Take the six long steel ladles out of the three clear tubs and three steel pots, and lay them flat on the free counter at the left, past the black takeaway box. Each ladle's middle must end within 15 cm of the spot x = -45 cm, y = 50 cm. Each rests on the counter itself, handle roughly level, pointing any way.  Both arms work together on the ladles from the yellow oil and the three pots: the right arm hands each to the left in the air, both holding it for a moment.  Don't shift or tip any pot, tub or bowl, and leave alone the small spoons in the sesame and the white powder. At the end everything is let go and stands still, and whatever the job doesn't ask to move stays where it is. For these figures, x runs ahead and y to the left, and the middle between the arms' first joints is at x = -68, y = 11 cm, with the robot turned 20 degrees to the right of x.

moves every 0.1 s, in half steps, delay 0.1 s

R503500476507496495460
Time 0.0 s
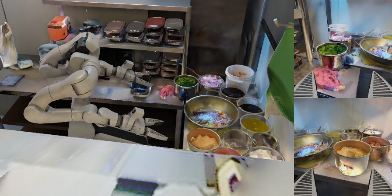C534 R527765562592537512512502401119e364723561 L509764690593536512514498401119e346719668

R507500452513492492460
R511500433518492488460
R513496431520492487460e526542459
R516494429520492487466e527542447
R517490434520494489491
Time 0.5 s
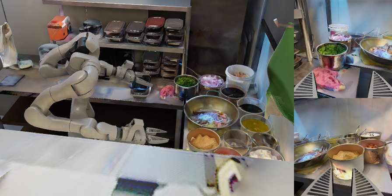C534 R528765550594528521518513402041e367729558 L509764690593536512514498401119e346719668

R521488432521498491500
R523486435523498493500
R527482437527504498500
R532478440528512500500
R524484461520510501500
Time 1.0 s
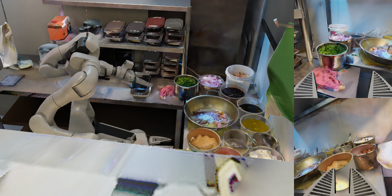C534 R533761531595517526519534408031e376739548 L509764690593536512514498401119e346719668

R526484471519514507500
R532480470525520511500
R539478481526522514500
R540482487524524513500
R544486492524524513500
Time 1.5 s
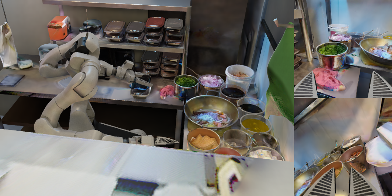C534 R540757523597520515503552414031e382744547 L509764690593536512514498401119e346719668

R546490490527524512500
R552498489529522510500
R556504488529520508500
R554512487528516504500
R544512488522512501500
